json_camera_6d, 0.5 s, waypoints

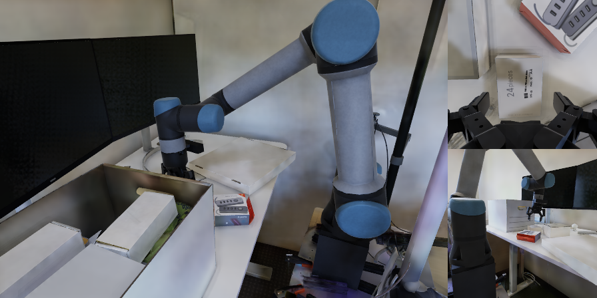R -136 145 858, 8 94 34, 71 18 -68, 85. Camera 588, 0 -91 -41
{"arm": {"position": [-0.136, 0.145, 0.858], "rotation": [0.701, -0.295, 0.649, 0.708, 0.181, -0.683], "gripper": 0.085}}

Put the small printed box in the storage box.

{"arm": {"position": [-0.136, 0.213, 0.885], "rotation": [0.703, -0.293, 0.648, 0.707, 0.181, -0.684], "gripper": 0.085}}
